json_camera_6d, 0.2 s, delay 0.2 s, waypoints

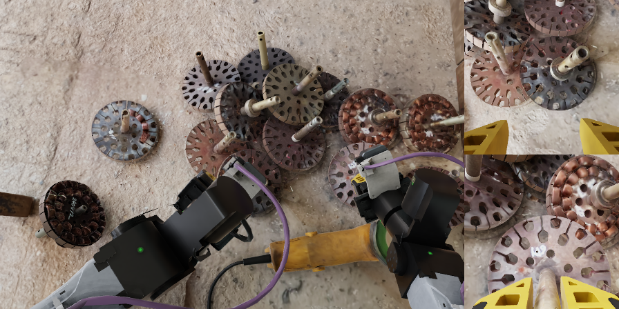R 260 41 710, -8 -48 87, 90 -41 -14, 16. L -14 66 621, 28 -27 92, 73 68 -2, 47. Camera 788, 0 -31 -95
{"right": {"position": [0.260, 0.041, 0.710], "rotation": [-0.423, -0.777, -0.466, 0.902, -0.408, -0.138], "gripper": 0.016}, "left": {"position": [-0.014, 0.066, 0.621], "rotation": [0.621, -0.679, -0.392, 0.731, 0.682, -0.023], "gripper": 0.047}}

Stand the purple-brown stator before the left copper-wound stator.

{"right": {"position": [0.238, 0.073, 0.725], "rotation": [-0.408, -0.825, -0.392, 0.901, -0.434, -0.024], "gripper": 0.050}, "left": {"position": [-0.001, 0.059, 0.636], "rotation": [0.603, -0.699, -0.385, 0.764, 0.644, 0.028], "gripper": 0.047}}
